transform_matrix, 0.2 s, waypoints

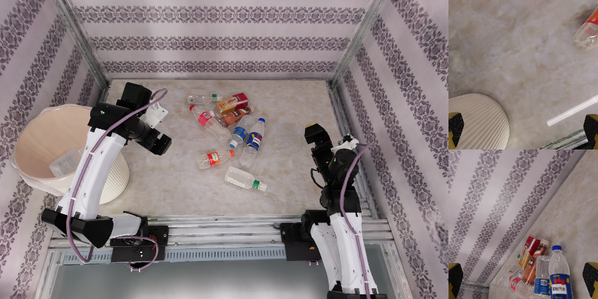R 258 -297 263, 98 6 -18, -12 -50 -85, 93. L 251 233 278, 40 -6 -92, -53 -83 -17, 92. Camera -181 25 950, 49 -3 -87, -3 -100 2
right matrix: 0.142 -0.124 0.982 0.258 -0.862 -0.504 0.061 -0.297 0.487 -0.855 -0.178 0.263; gripper: 0.093
left matrix: 0.752 -0.527 0.397 0.251 -0.552 -0.832 -0.059 0.233 0.361 -0.175 -0.916 0.278; gripper: 0.092

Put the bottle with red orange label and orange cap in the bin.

right matrix: 0.143 -0.125 0.982 0.258 -0.861 -0.505 0.061 -0.297 0.488 -0.854 -0.180 0.263
left matrix: 0.675 -0.639 0.367 0.269 -0.642 -0.755 -0.134 0.194 0.363 -0.145 -0.920 0.247; gripper: 0.093
